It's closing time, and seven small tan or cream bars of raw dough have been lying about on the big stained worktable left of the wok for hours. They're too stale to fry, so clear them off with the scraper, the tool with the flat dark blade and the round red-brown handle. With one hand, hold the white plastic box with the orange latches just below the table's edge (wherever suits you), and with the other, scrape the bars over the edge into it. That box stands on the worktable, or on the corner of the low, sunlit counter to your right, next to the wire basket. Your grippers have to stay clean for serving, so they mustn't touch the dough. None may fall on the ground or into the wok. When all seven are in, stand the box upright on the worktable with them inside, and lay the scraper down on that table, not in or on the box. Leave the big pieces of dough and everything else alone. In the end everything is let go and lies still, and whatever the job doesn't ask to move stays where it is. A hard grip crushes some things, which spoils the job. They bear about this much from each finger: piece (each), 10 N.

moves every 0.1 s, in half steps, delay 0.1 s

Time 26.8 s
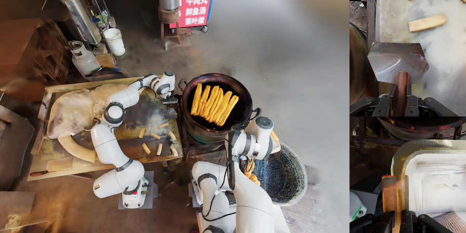C562 R603730317511599499596489525011e545657208 L486785425494599484401492486020e413688348

R433476564509482496490 L503500497e492516502
R445474555507484496490e542504494 L503500497e492518502
R441474552508482498490e546506493 L505500497
R433476554508480498490 L503502497
R421476556510476500490
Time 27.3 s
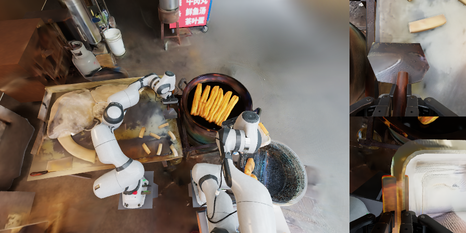C562 R591731325512599500594489532011e552655209 L486785424493599484401491486020e412689348

R438476548510480498490 L496500501
R434476543510480498490
R428478540510480500490 Le492514502
R416478543510478500490 Le492516502
R431476538510480500490
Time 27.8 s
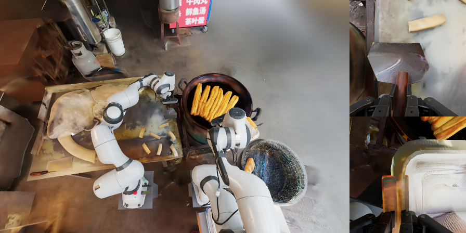C562 R578733331512599501591489541011e559653211 L485785424493599485401491486020e411690348

R426478535510480500490 L503504497
R421480532508478500490 L500504500
R411482532508476500490e548498511 L500502500
R427478528508480500490e544498510
R421480523509478502490 Le494512501
